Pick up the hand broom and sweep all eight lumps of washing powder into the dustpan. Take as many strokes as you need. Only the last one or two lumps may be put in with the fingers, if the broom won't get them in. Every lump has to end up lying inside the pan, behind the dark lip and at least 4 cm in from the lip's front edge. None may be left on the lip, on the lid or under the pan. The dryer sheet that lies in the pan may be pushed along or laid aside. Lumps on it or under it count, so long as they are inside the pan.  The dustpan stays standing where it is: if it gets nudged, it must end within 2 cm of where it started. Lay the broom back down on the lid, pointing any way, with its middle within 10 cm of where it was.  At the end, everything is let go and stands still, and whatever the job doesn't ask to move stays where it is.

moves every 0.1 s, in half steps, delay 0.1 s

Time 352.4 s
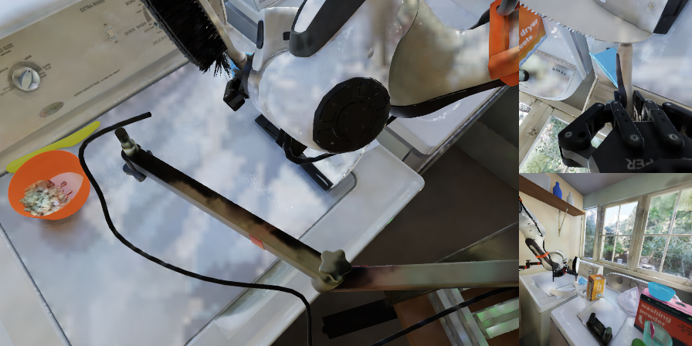C563 R493610358470559575431541441023e589496276

R492500502
R496502501
hold
hold
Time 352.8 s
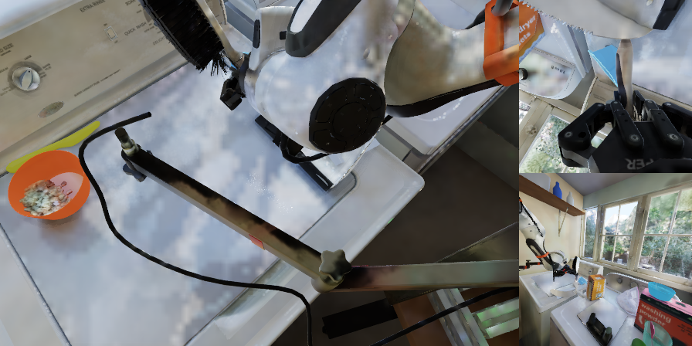C563 R491610358470558575431541441023e589496276

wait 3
R502506501
R502512499
R502514499
R502518499
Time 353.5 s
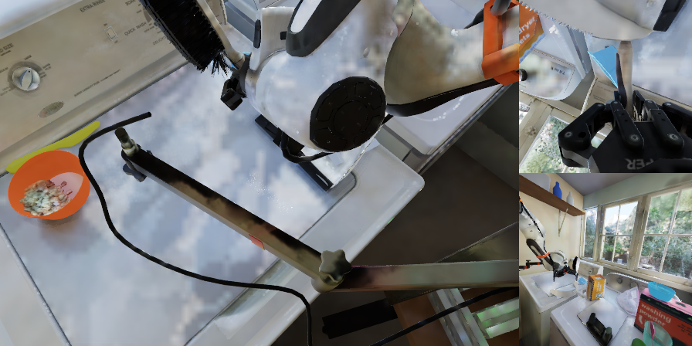C563 R492610359470559575431540440023e588496277

R500518500
R499516498
R498512499
R498510499
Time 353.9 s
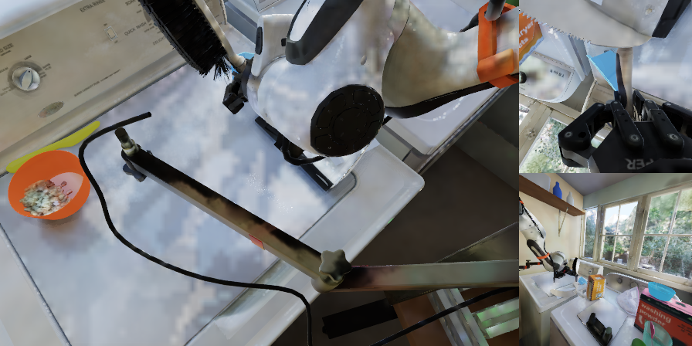C563 R492613359470559575431540440023e587497276

R498508499
R498510501
R498510501
R498510501
